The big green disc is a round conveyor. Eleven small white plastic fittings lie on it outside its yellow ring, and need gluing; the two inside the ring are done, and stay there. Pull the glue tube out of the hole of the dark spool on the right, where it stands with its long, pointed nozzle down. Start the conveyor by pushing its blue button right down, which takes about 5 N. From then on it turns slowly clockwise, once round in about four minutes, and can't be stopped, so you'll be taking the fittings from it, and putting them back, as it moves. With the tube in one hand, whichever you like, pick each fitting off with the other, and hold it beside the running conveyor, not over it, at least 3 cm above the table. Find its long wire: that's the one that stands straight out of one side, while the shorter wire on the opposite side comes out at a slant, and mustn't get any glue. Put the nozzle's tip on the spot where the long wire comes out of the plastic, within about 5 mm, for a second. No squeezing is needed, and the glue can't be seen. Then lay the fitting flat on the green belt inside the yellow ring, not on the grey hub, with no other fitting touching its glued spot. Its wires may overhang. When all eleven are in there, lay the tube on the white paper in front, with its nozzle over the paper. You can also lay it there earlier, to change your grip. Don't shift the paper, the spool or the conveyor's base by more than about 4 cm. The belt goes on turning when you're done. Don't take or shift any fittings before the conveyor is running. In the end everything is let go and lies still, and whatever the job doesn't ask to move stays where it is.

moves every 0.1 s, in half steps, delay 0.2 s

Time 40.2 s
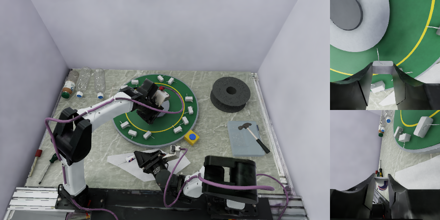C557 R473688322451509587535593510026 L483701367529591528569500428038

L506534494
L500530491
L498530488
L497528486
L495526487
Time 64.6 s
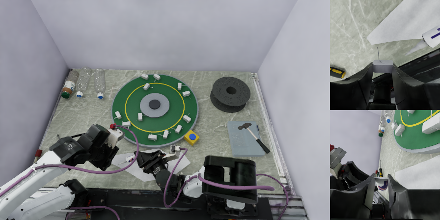C557 R473688322451509586535593510026 L440695313521593531582501443038

L516510471492502502490
L515508485495496503490
L516508491496496505490
L518508495
L521504500
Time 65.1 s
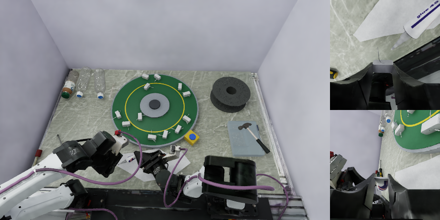C557 R473688322451509586535593510026 L444696308522594526579498439038

L517500502
L518498504
L519496506
L519496506
L515494506
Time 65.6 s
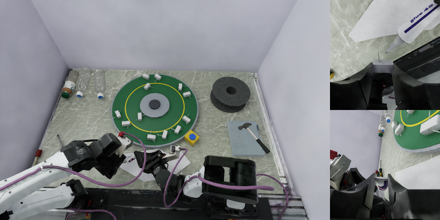C557 R473688322451509586535593510026 L447698307520595525580499439038

L513492507
L510490506
L510490506
L509490504
L509490504
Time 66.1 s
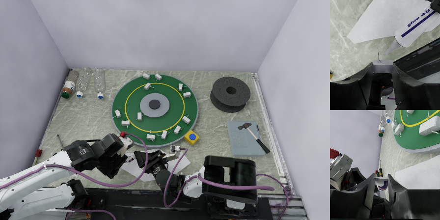C557 R473688322451509586535593510026 L448699307520595524580499440038

L507490505
L506492506
L502496504
hold
hold
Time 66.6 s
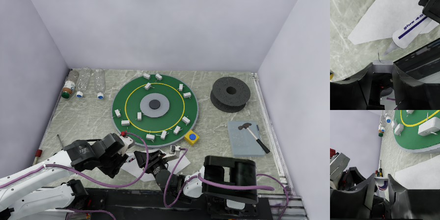C557 R473688322451509586535593510026 L449698307520594526580499440038

hold
L505498502
L510498506
L514498508
L516498509
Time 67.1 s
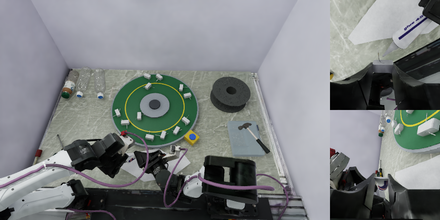C557 R473688322451509586535593510026 L449697308520595526580499440038

L516498509
L513498507
L507498505
hold
hold
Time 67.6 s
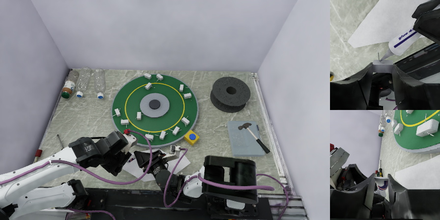C557 R473688322451509586535593510026 L452697309520595525580499440038

hold
hold
hold
hold
hold
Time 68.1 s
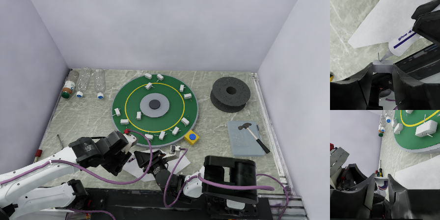C557 R473688322451509586535593510026 L452697309520595526580499440038

hold
hold
hold
hold
hold
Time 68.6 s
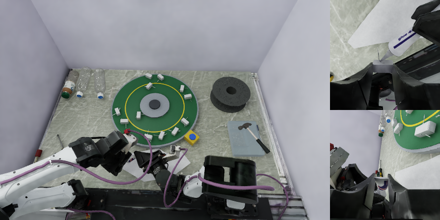C557 R473688322451509586535593510026 L452697309520595526580499440038

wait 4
L495500498
L489500497
L465502487
L444504476
L424508474
